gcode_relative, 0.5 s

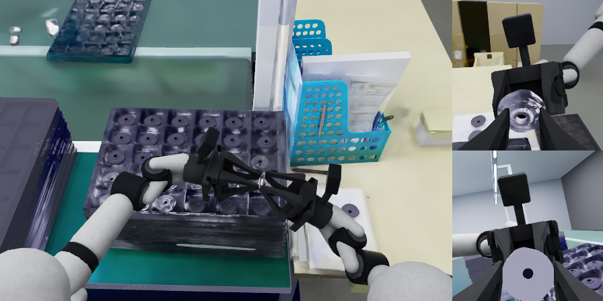R 440 -68 261, 28 87 41, 95 -20 -23, 39. L 443 -42 264, -19 -98 -1, -98 19 4, 23. Camera -46 -13 949, 63 3 -77, 4 -100 -1

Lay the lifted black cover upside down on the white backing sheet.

T1 G91 G1 X-1.8 Y-17.8 Z-2.0 A-4.2 B0.7 C-0.1 S33.8
T2 G91 G1 X1.4 Y12.7 Z0.6 A3.8 B-0.9 C0.3 S21.6
